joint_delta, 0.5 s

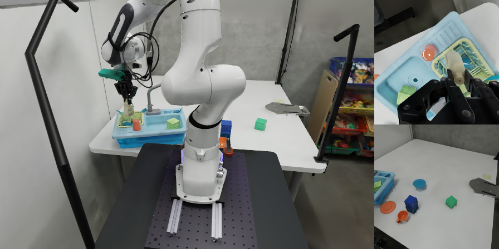R joints 24 16 23 -128 -9 142 79, 368 399 237, -2 0 -100, 42 91 -1, 24. Camera -662 -32 725, 86 11 -50, 13 -99 0

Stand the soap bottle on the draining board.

R569499477464495537808476
